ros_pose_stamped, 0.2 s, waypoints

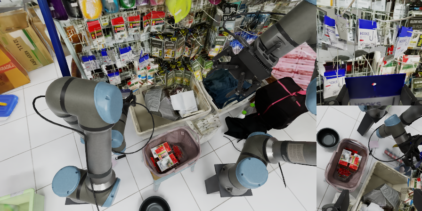R 220 -184 924, -1 50 -86, 67 64 36, 87. L 450 176 581, 98 -9 -16, -7 -99 11, 71. Camera -112 28 1367, 51 -3 -86, -4 -100 1
right_pose: {position: {x: 0.2198, y: -0.1837, z: 0.9240}, orientation: {x: -0.347, y: -0.901, z: -0.241, w: 0.101}}
right_gripper: {position: 0.0875}
left_pose: {position: {x: 0.4498, y: 0.1760, z: 0.5811}, orientation: {x: 0.762, y: 0.009, z: 0.644, w: 0.068}}
left_gripper: {position: 0.0712}

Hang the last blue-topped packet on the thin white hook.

right_pose: {position: {x: 0.2197, y: -0.1837, z: 0.9240}, orientation: {x: -0.347, y: -0.901, z: -0.241, w: 0.101}}
right_gripper: {position: 0.0876}
left_pose: {position: {x: 0.4409, y: 0.2699, z: 0.5073}, orientation: {x: 0.831, y: 0.110, z: 0.545, w: -0.038}}
left_gripper: {position: 0.0544}
